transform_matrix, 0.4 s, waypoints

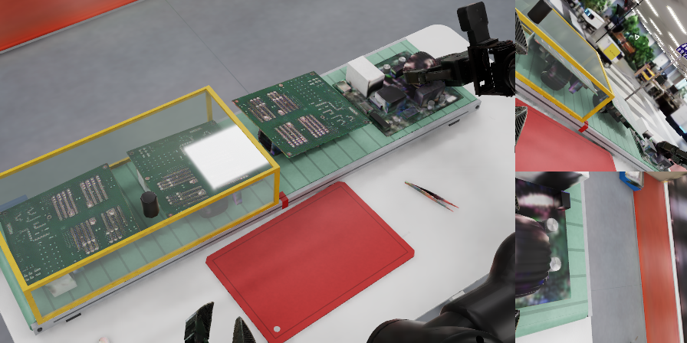R 707 -384 64, 81 10 -57, 6 -99 -10, 84. L 332 284 155, 84 -52 -17, -50 -59 -63, 50. Camera -175 512 1128, 57 -32 -76, -49 -87 0
right matrix: 0.580 0.057 0.813 0.707 -0.045 -0.994 0.101 -0.384 0.813 -0.095 -0.574 0.064; gripper: 0.084
left matrix: -0.227 -0.499 0.836 0.332 -0.616 -0.591 -0.521 0.284 0.754 -0.633 -0.173 0.155; gripper: 0.050

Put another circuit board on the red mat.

right matrix: 0.462 0.072 0.884 0.631 -0.092 -0.987 0.129 -0.387 0.882 -0.141 -0.449 0.172
left matrix: -0.227 -0.500 0.836 0.332 -0.616 -0.591 -0.521 0.284 0.755 -0.633 -0.174 0.155; gripper: 0.049
